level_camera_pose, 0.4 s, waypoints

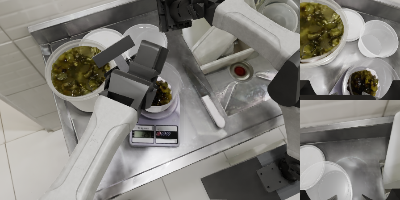R 57 629 514, -36 75 55, 92 17 36, 46. L -36 588 271, -22 78 58, 84 -16 52, 45. Camera 764, 0 92 38, 100 0 0
R514657378464575555592517536046 L491647318478578558584484552045

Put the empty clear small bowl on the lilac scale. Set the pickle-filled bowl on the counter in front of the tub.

R512663380464575555592517536046 L489654320479579558584484552046
